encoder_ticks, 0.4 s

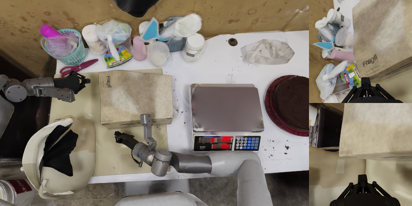R joints 35 23 -81 -118 100 -12 -49, 320 161 134, 53 69 -49, 13 -64 -76, 0. L joints -116 61 138 -74 -44 -41 -42, 527 258 239, 33 -76 -57, -74 16 -65, 0. Camera 174 8 975, 31 -2 -95, -7 -100 0
2445,2307,1122,704,3189,1908,1493,0,727,2738,3616,1202,1548,1582,1570,0

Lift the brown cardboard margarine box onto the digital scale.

2445,2307,1122,704,3189,1908,1493,0,866,2694,3596,1322,1297,1800,1340,0
